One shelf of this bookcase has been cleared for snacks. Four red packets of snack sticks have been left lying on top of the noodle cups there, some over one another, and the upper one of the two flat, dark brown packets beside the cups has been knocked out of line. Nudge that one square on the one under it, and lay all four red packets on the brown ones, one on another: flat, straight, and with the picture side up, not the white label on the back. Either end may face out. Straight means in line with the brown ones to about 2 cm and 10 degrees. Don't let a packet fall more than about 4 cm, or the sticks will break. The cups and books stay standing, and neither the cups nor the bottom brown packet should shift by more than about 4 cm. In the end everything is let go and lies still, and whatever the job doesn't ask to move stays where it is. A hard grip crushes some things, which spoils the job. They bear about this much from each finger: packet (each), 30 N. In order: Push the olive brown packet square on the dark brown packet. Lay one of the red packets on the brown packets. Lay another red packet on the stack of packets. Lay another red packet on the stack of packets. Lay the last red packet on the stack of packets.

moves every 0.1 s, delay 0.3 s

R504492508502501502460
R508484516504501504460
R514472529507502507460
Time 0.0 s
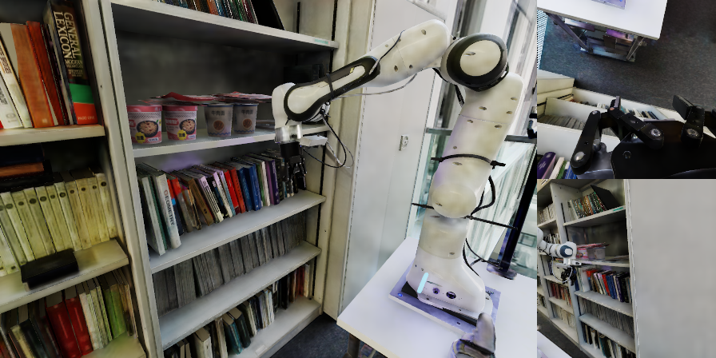C518 R525582456516597480447491416087e620482422

R520461539510503510460
R526452547512503512460
R531449550514503513460
R533448551515503514460
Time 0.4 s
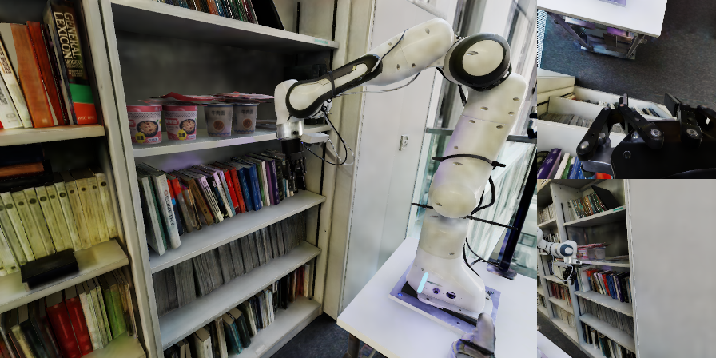C518 R526578460512598482445492417060e623481421

R534449550515503514464
R532451550515502514474
R531452551515502513483
R528452552515503513493
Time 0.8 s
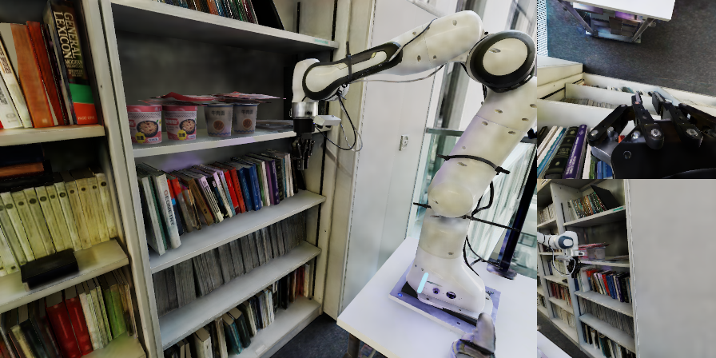C518 R532563475499600493442494419021e633482415

R525452553515503513500
R522452555516503513500
R519452556516503513500
R516451557516503513500
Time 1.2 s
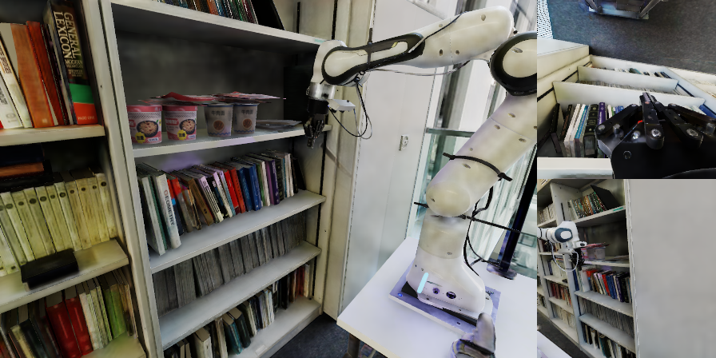C518 R539548490485599506439496421000e642483409

R513449558516503512500
R509448560516503512500
R506448561516504512500
R503449563515504512500
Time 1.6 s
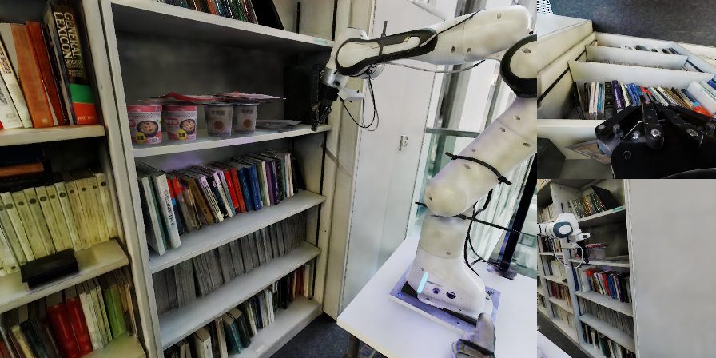C518 R544534506471593521435497424000e646484406

R500450564515504512500
R497452564515503512500
R495454564514503512500
R494458558512503511500
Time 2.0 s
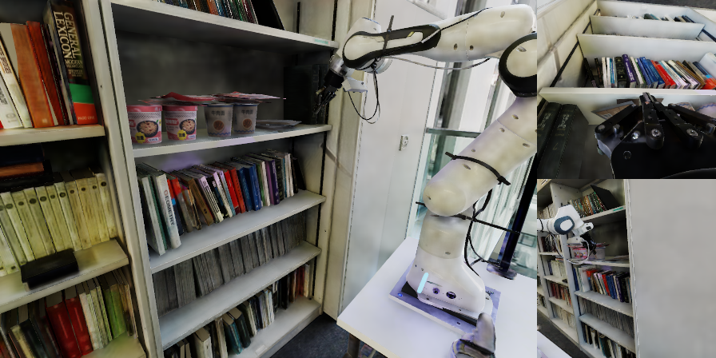C518 R546518523459584537431499427000e646484406

R493462552511502510500
R493473536507501507500
R494484522504500504500
R494491512
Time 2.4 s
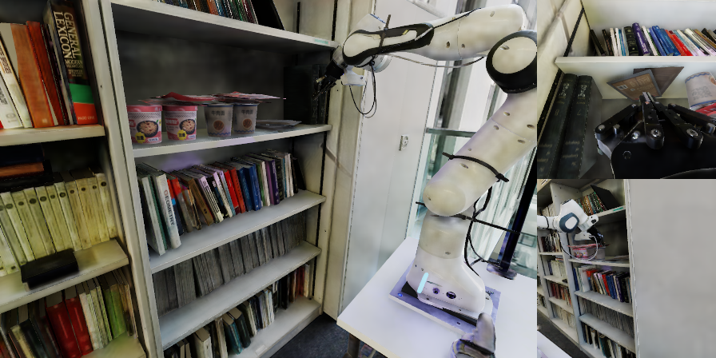C518 R547506539452572550428500431000e644483411

R495494507
R496495505
R496495505
R497496505
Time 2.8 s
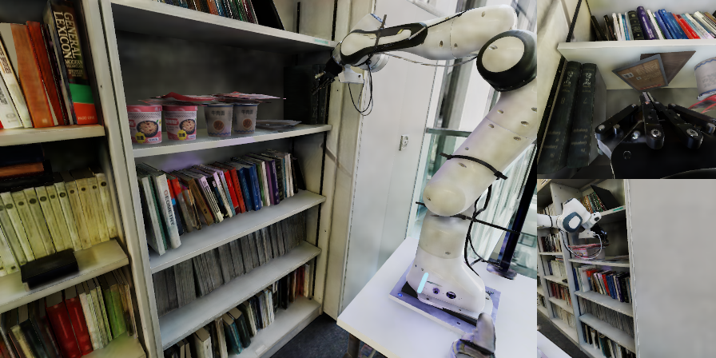C518 R546502545450568554426500432000e642482413

R498498504
R498499502
hold
hold
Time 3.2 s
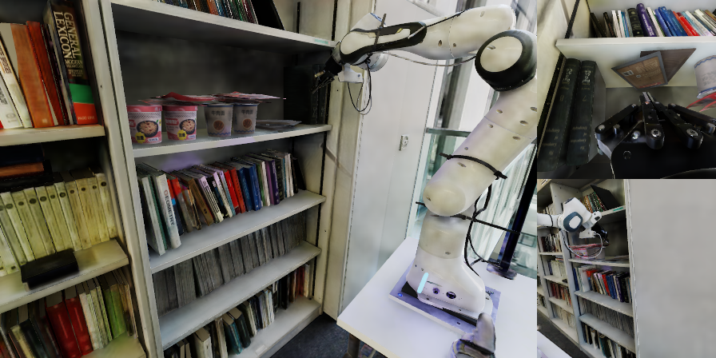C518 R545500546449567554427500432000e641482414

hold
hold
hold
R497505508498503501540
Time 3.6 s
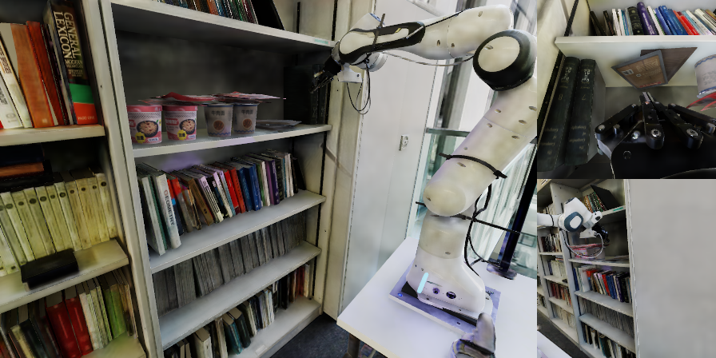C518 R545500547449567554427500431000e641482415

R492509517497507503540
R486514529495512505540
R482519538493517507540
R483517536494516506540
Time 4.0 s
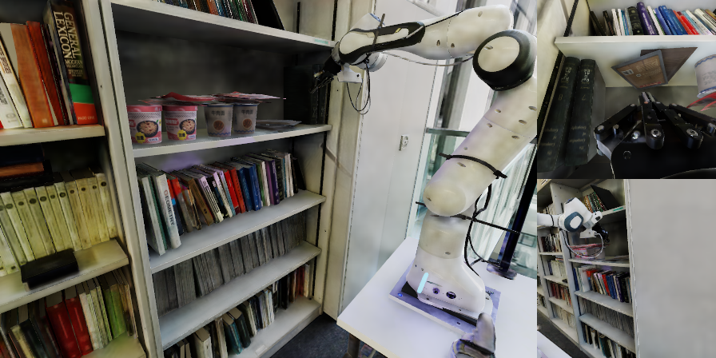C518 R545501547449567554427499432007e640482415

R483517539493517506539
R483517540493518506531
R484515539494518506521
R483516542494519506512
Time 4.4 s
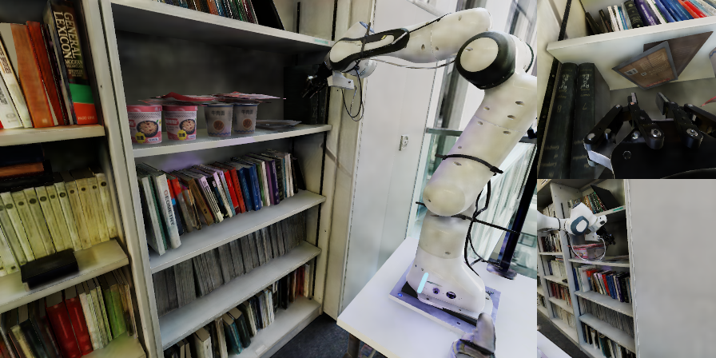C518 R540506556451567556420491441043e634481421

R483517544494520506500
R484516542495520506500
R484517544495520507500
R483517545495520507500
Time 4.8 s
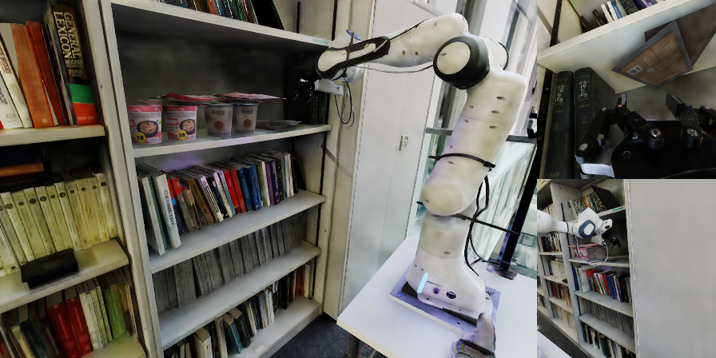C518 R534511566455568558413481454070e626482429

R485516542495519507500
R483517544495519507500
R482518545496519507500
R483518545496519507500
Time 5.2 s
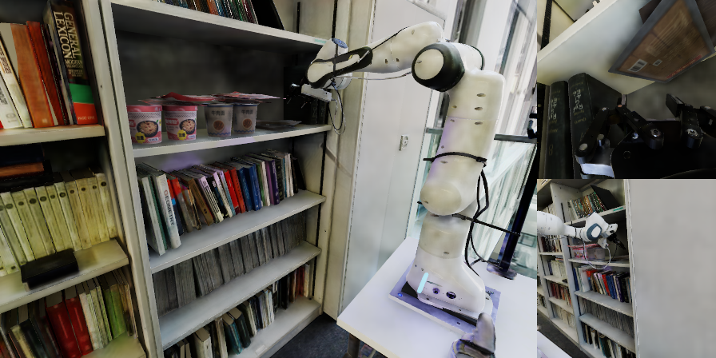C518 R529517576460568561408473471070e617484438

R482523543497517507500
R481526542497516506500
R485523535498513504500
R485523529499510503500
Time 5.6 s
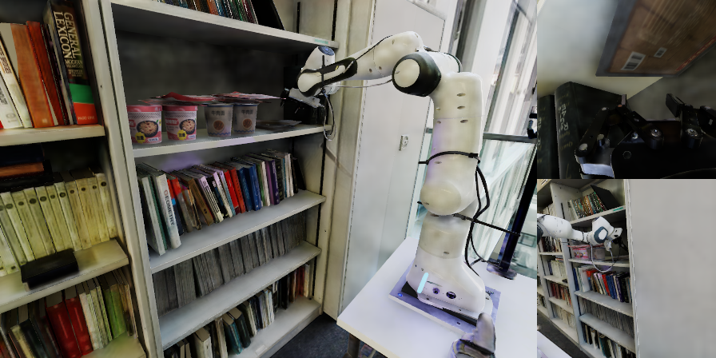C518 R523523587465569564407465487070e610488447

R485523523500507501500
R490519514501505501500
R494514507501504500500
R497507498501504500500
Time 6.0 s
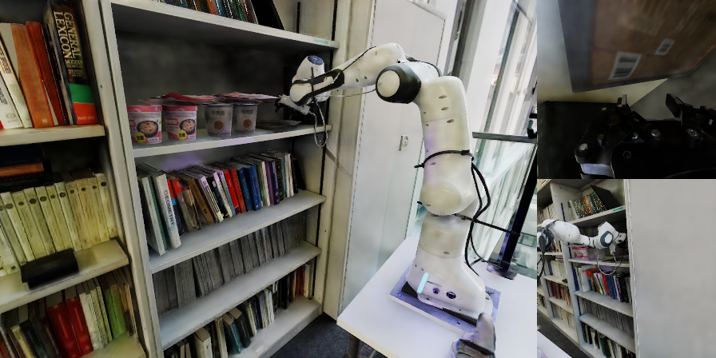C518 R518531595468569564408461497070e603493455

R499500491501504500500
R505498480501504500500
R511498471500503500500
R517500461500503500500
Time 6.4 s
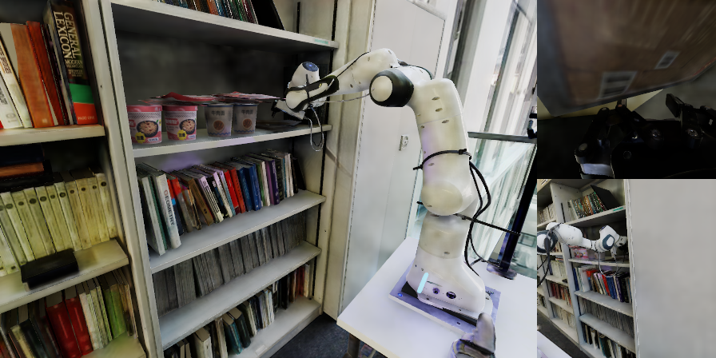C518 R514536596468569565408461497070e600496457

R520501454499503500500
R520503451499503500500
R518504452498503500500
R516506457498503500500
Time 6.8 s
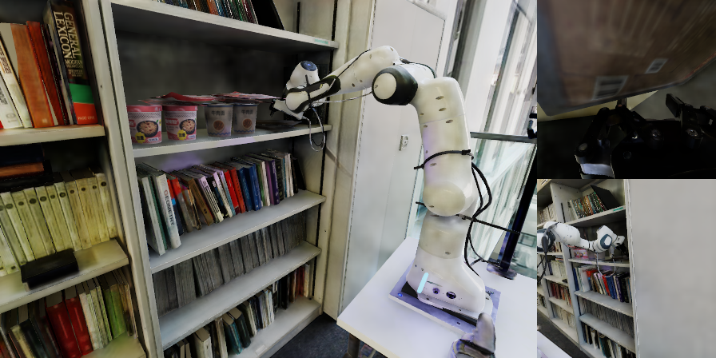C518 R512534591469568567408461497070e601493454

R515506468498503500500
R514506473
R513506477
R512505479
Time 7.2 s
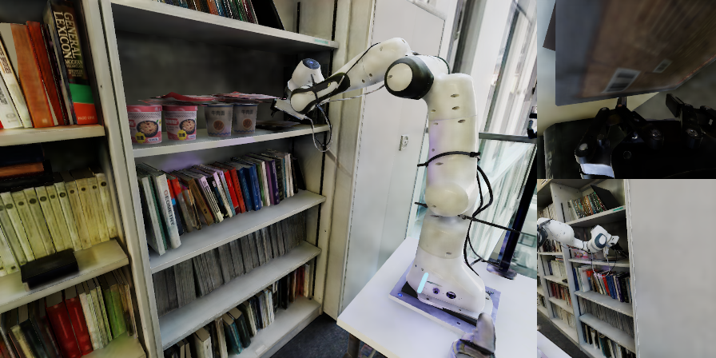C518 R513533581469568566408461497070e606489447

R511505479
R510504480
R510504480
R510504481
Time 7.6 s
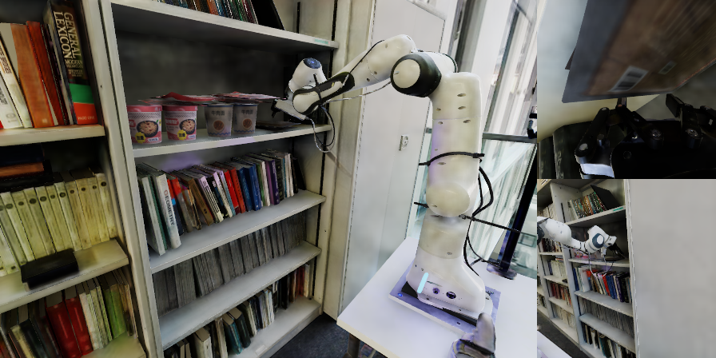C518 R514534577469569566408461498070e608487444

R511504483
R511504486
R511504488
R511503490
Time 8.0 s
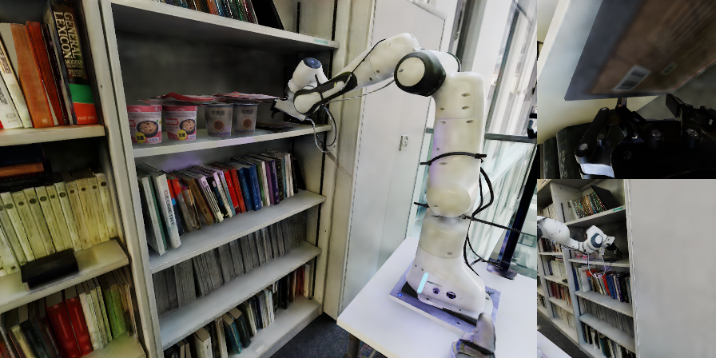C518 R513534573469569566408461498070e609487443

R510503491
R510503492
R510503492
R509502492
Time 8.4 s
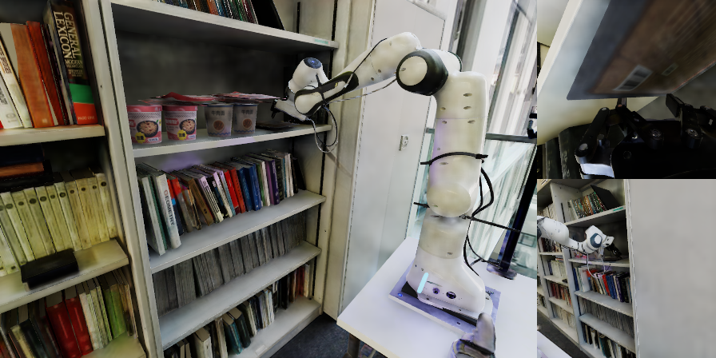C518 R514534572469569566408461498070e610486442

R507502494
R504501496
R501500498
hold
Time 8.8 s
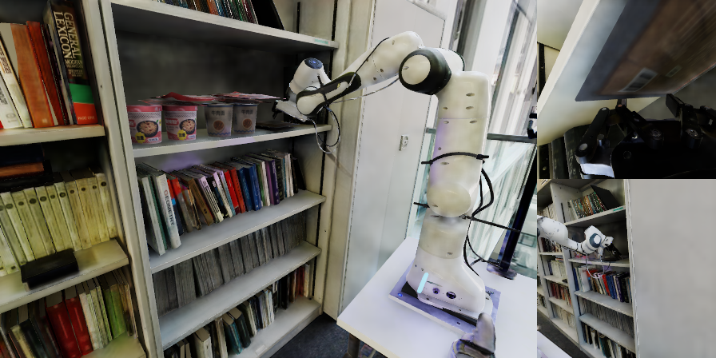C518 R515535571471569566408461500070e611486441

R498500502
R498500502
R498500502
R498500502
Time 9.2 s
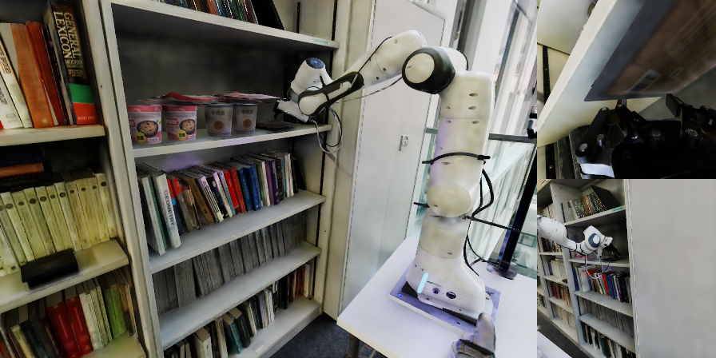C518 R516535570471569566408461500070e613485440

R498500502
R498500502
R498500502
R498500502
R502488502501498500500
R506477501502497499500
R511470492506491497500
R516467482508486495500
R519475468510482494489
R521487457511479493489
R523497450512478492481
R524503446513477492489
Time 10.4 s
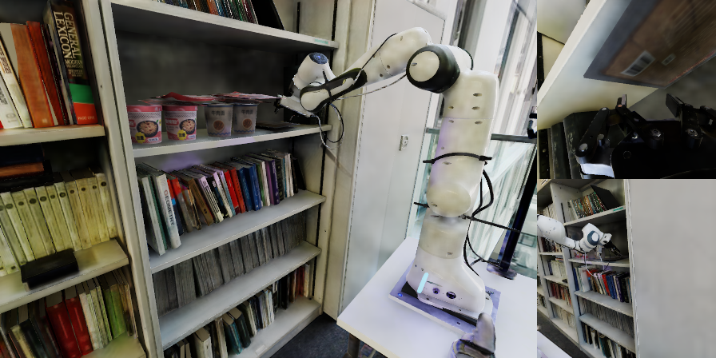C518 R517527569467565568407463491068e615484437

R524504445514477491491
R524504444515478491500
R523507446516478492500
R522511448516478493500
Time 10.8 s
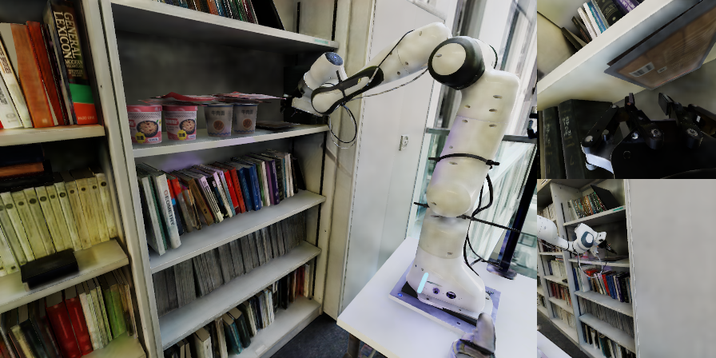C518 R521524558457559569410472468047e625482430

R519521456516479493500
R516529463515481494500
R513532472513483495500
R511533480512486496500
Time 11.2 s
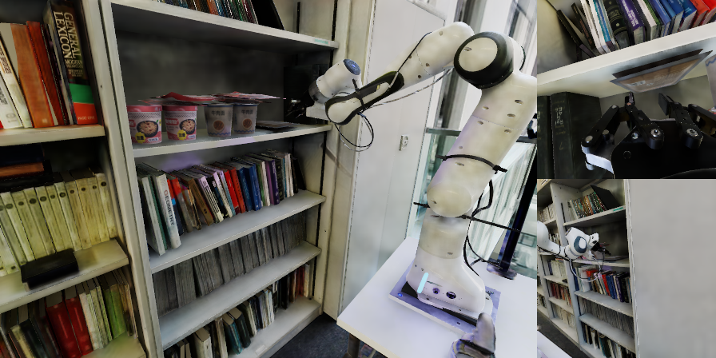C518 R524526544447551567417485446047e634481422

R507521492509491497500
R502510502506495498500
R495501511504498498500
R491496515503499498500
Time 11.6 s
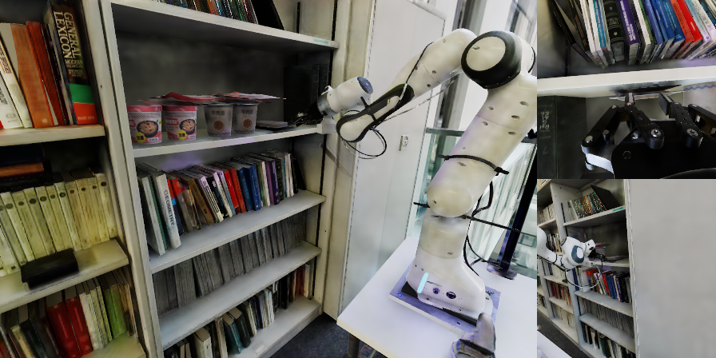C518 R526535535438546563427496432047e637481421

R490494517503499498500
R488493516503499499500
R489494515503499499500
R490495514
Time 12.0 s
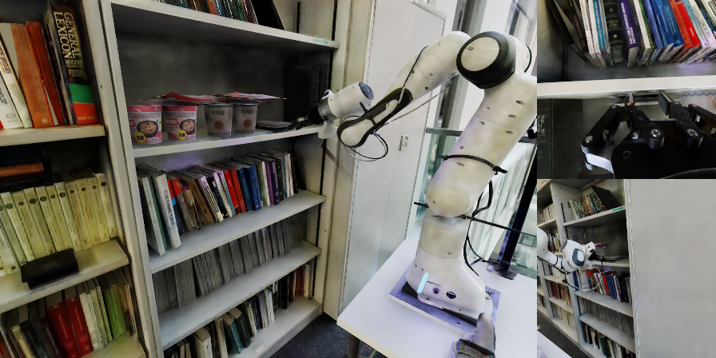C518 R525538535436545563429497430047e635481422

R491495513
R491495513
R490495512
R490495512
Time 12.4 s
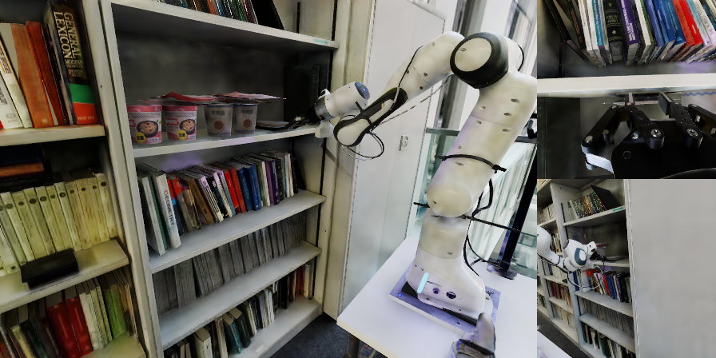C518 R523537537436545563429498429047e633481424

R492495510
R494495509
R496495508
R497494508
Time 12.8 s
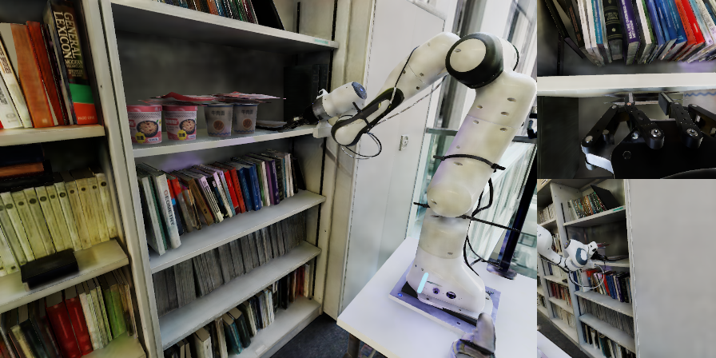C518 R521537539436545563430499429047e631481426

R497494507
R497494507
R498496507
R499498505
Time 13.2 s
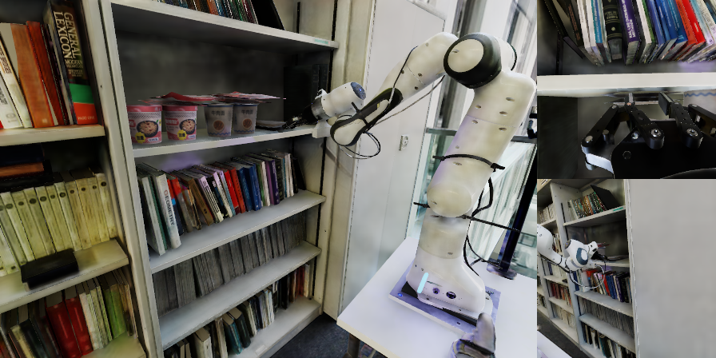C518 R520537539436545563430499429047e631481426

R500499504
R500500502
hold
hold
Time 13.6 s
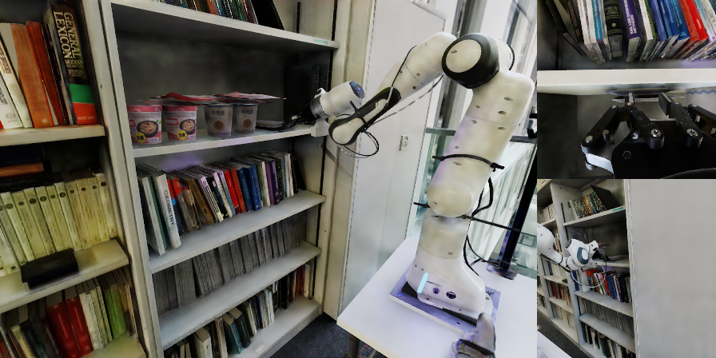C518 R519536541436544563430500429047e630481427

hold
hold
R509500491
R517500483
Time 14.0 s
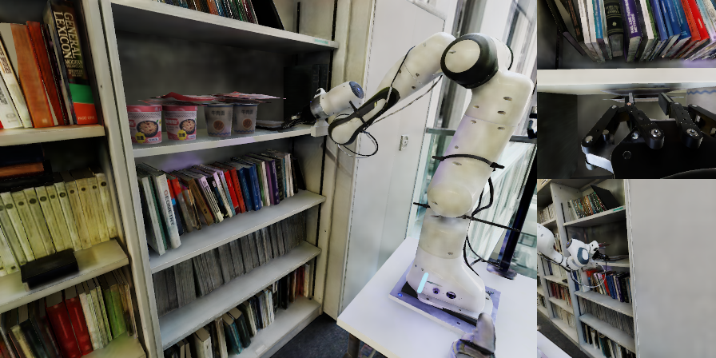C518 R519536541436544563430500429047e630481427

R527496473504498497500
R536492463508497495500
R537491461509496494500
R535480451512494491500
R532471443516493487500
R526461436518492484500
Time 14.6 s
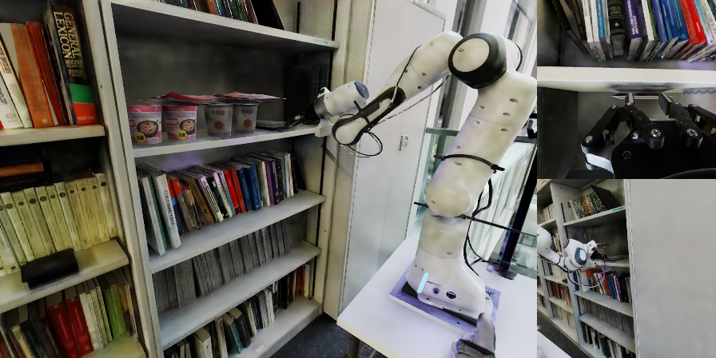C518 R523534537436542564431504428047e634481423

R523456433519492482500
R519457434520493480500
R514461435520493480500
R509468439520493479500
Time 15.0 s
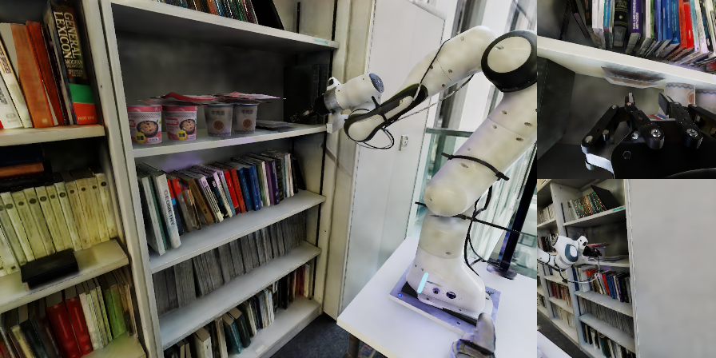C518 R528524524434538564439522424047e645483411

R506473444520493479500
R502477450520493478500
R500478455520493478500
R497477459521494479500
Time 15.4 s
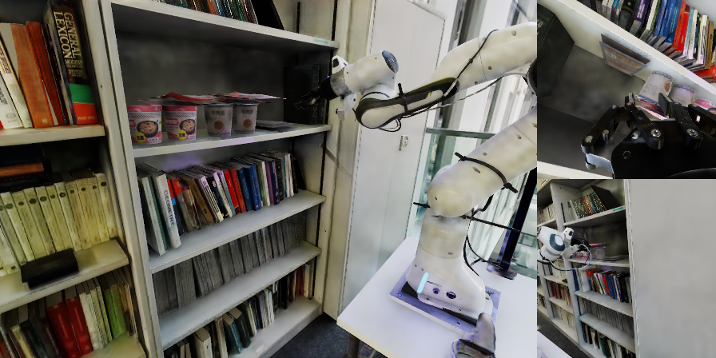C518 R528510506434537565452547425047e659490401

R494476461521494479500
R493478464522495480500
R491479466523495481500
R489482469525495482500
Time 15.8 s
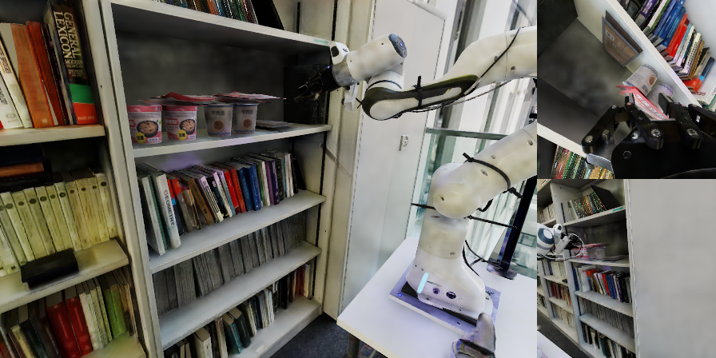C518 R525503491434538565471567432047e667494399

R488485472526496484500
R486490477527497486500
R486494483526499489500
R490497493521501492500
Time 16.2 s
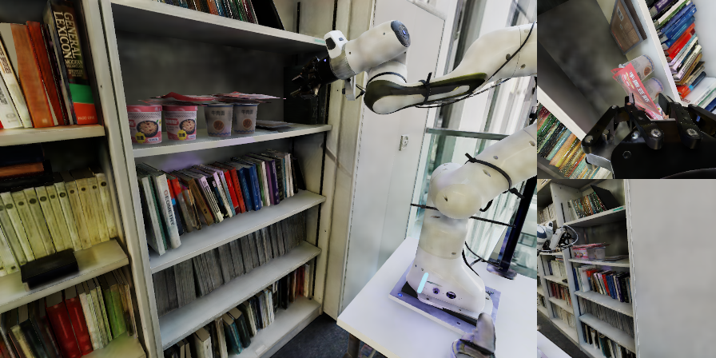C518 R519498479434535566490584446047e668495398

R490499498519502495500
R489500500517502498500
R489500500516502499500
R490501500514502500500
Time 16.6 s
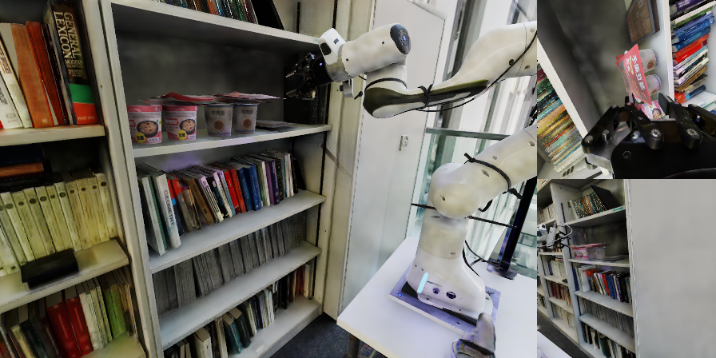C518 R515496472434527570503594467047e665495394

R491500500512502501500
R492500500511502501500
R492500500511502501500
R493500500510502501500
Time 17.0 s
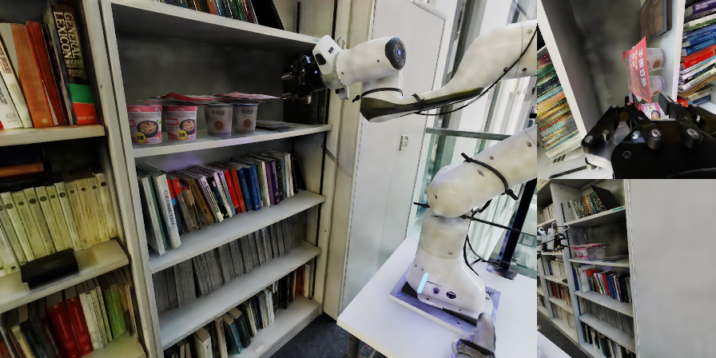C518 R511497470434518573506598481047e660495388

R495499501508502501500
R498498503506502501500
R500498504504502502500
R502498504503502502500
